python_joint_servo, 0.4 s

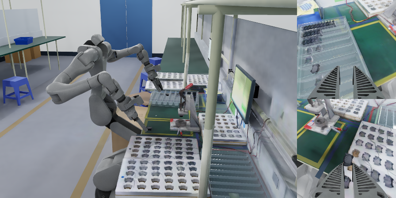R joints -131 -51 53 -143 67 -76 7, 365 -350 109, 52 20 -83, 38 -93 1, 25. L joints 121 63 -48 -129 -69 79 -8, 413 391 118, 48 -17 -86, -35 -94 -1, 40. Camera 539 -1765 818, -10 93 -34, 99 11 0
right.servo_j([-2.286, -0.898, 0.924, -2.500, 1.164, -1.326, 0.126])
right.gripper.move(0.025)
left.servo_j([2.109, 1.097, -0.829, -2.260, -1.207, 1.370, -0.146])
left.gripper.move(0.040)

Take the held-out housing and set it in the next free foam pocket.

right.servo_j([-2.349, -0.705, 1.002, -2.574, 1.195, -1.363, 0.022])
right.gripper.move(0.021)
left.servo_j([2.138, 1.062, -0.894, -2.158, -1.351, 1.382, 0.035])
